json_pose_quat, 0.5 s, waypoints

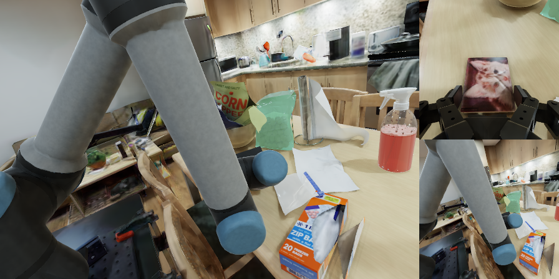R 536 130 22, 20 74 -64, 96 -26 0, 71. Camera 230 -385 460, 36 85 -38, 85 -46 -24
{"arm": {"position": [0.536, 0.130, 0.022], "rotation": [0.257, -0.721, -0.549, -0.334], "gripper": 0.071}}

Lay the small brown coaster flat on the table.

{"arm": {"position": [0.536, 0.130, 0.025], "rotation": [0.258, -0.720, -0.551, -0.334], "gripper": 0.085}}
